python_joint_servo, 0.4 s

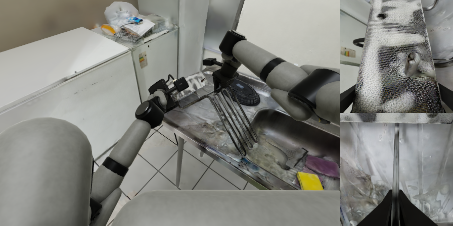R joints -51 9 -32 -60 -25 70 -77, 624 -138 119, 2 20 -98, 68 -72 -13, 8. L joints 1 20 -24 -123 -45 41 -38, 601 69 113, 77 -29 -57, -63 -49 -60, 74. Torso joints 706. Base. Camera 62 61 573, 69 0 -73, 0 -100 0
right.servo_j([-0.889, 0.162, -0.565, -1.047, -0.437, 1.225, -1.351])
right.gripper.move(0.008)
left.servo_j([0.023, 0.353, -0.416, -2.153, -0.783, 0.715, -0.663])
left.gripper.move(0.074)
torso.move(0.706)
base.move(0.000, 0.000, 0.000)

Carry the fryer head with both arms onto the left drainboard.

right.servo_j([-0.874, 0.102, -0.517, -0.985, -0.468, 1.189, -1.305])
right.gripper.move(0.000)
left.servo_j([0.021, 0.356, -0.386, -2.106, -0.767, 0.635, -0.636])
left.gripper.move(0.033)
base.move(0.000, 0.000, 0.001)
